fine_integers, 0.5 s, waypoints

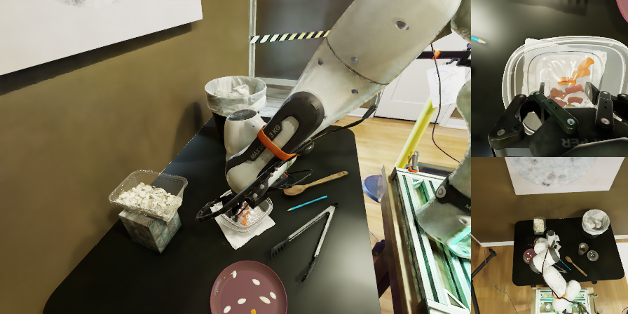R 540 117 50, -1 1 -100, 42 91 0, 72. Camera 364 560 628, 33 -73 -60, -92 -39 -3
53961,11697,4973,-6734,-30616,-68,7221

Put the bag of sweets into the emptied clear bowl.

53947,11554,4821,-6682,-30685,55,3201
